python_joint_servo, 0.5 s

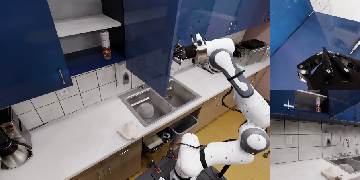R joints 40 -63 -36 -113 10 119 -90, 386 -102 780, 71 65 -29, -62 37 -69, 0. Camera -216 533 1200, 65 -44 -62, -56 -83 0
arm.servo_j([0.691, -1.104, -0.634, -1.968, 0.166, 2.080, -1.575])
arm.gripper.move(0.000)

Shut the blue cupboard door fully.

arm.servo_j([0.708, -1.138, -0.638, -2.013, 0.197, 2.104, -1.587])
